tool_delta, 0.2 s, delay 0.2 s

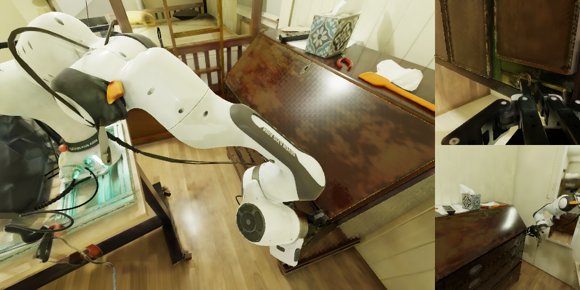R 268 597 198, 67 71 20, 68 -70 21, 12. Camera 667, -5 72 69, 100 8 0

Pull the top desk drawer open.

R579456441500500500515
